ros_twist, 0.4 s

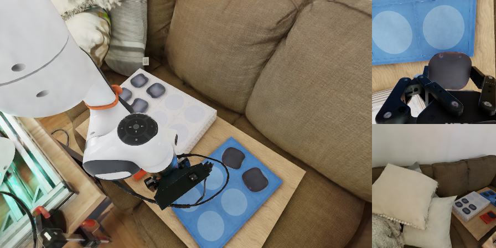R 313 -328 252, 0 -3 -100, -98 19 -1, 76. Camera 278 -518 880, 30 42 -86, 70 -71 -11

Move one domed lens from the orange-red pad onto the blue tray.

twist: {linear: {x: 0.052, y: -0.107, z: -0.006}, angular: {x: 0.01, y: 0.00, z: -0.14}}
gripper: {position: 0.036}
